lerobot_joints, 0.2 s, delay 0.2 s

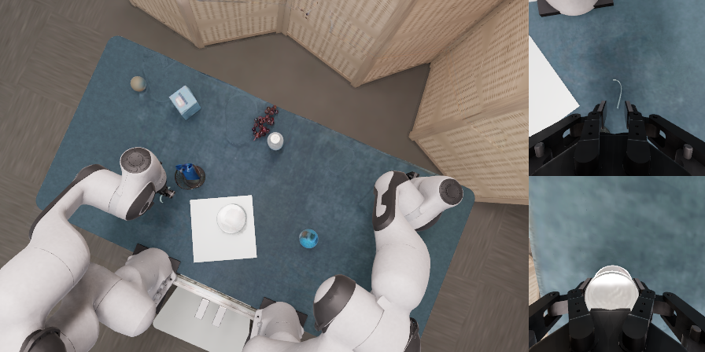R joints -7 36 -13 -108 13 142 18, 598 -460 35, 0 1 -100, -100 1 0, 54. L joints -9 -16 19 -164 13 134 143, 284 307 109, -24 4 -97, 16 99 0, 25. Camera 412 -11 1200, 5 1 -100, 39 -92 1
{"right_j1.pos": -6.6, "right_j2.pos": 35.8, "right_j3.pos": -13.1, "right_j4.pos": -107.6, "right_j5.pos": 12.7, "right_j6.pos": 141.9, "right_j7.pos": 18.0, "right_grip.pos": 63, "left_j1.pos": -8.8, "left_j2.pos": -16.2, "left_j3.pos": 19.2, "left_j4.pos": -164.1, "left_j5.pos": 13.4, "left_j6.pos": 134.0, "left_j7.pos": 142.9, "left_grip.pos": 30}

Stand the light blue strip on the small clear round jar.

{"right_j1.pos": -6.0, "right_j2.pos": 33.6, "right_j3.pos": -13.7, "right_j4.pos": -108.0, "right_j5.pos": 11.7, "right_j6.pos": 140.0, "right_j7.pos": 18.7, "right_grip.pos": 16, "left_j1.pos": -8.7, "left_j2.pos": -12.8, "left_j3.pos": 20.0, "left_j4.pos": -166.0, "left_j5.pos": 16.1, "left_j6.pos": 139.1, "left_j7.pos": 146.3, "left_grip.pos": 30}
